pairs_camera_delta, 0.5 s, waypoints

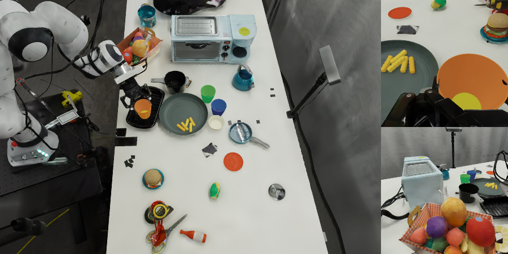R -220 -85 1257, 50 86 12, -81 51 -28, 75. Camera 1207, 1 -46 -89

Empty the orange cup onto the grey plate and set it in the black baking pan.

position x=+3 y=-1 z=+1 rotation rx=+0.5 ry=-0.1 rz=+0.1 grip=-40
